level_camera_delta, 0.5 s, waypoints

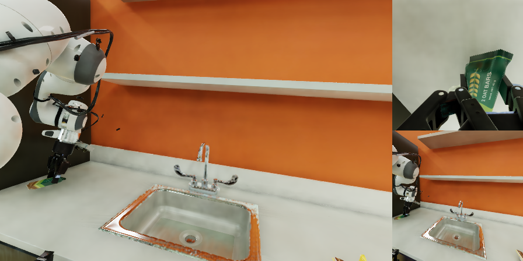R -588 368 777, -18 95 -27, 85 1 -52, 42. Camera 521, 1 14 99, 100 -7 0

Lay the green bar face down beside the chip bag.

R500487494497500500499
